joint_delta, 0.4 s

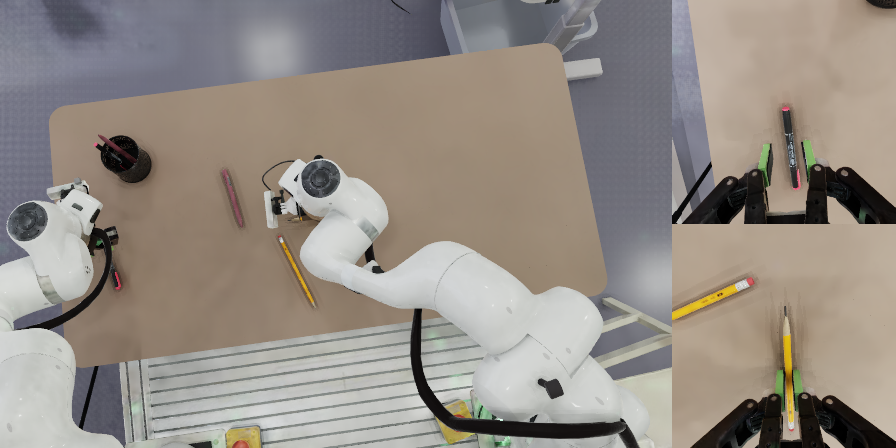R joints 30 27 9 -102 -5 129 -48, 518 -6 24, -1 0 -100, 100 1 -1, 6. L joints -10 3 19 -133 -1 137 0, 510 486 43, 0 0 -100, 19 -98 0, 31. Camera 253 5 1494, 16 -2 -99, -14 -99 0

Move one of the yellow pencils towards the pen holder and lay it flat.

R501508498496498515507518 L500500500500500500500501
